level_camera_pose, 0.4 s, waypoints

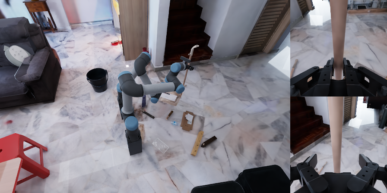R 413 827 1191, 59 41 69, 75 3 -66, 84. L 421 1180 1225, 84 47 28, 28 6 -96, 16. Camera 1653, 0 73 69, 100 0 0
R603707548559541569575503434084 L605795556584547528528506404016

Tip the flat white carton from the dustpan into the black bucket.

R603707548560541569575503434085 L604794567582547533534507406000
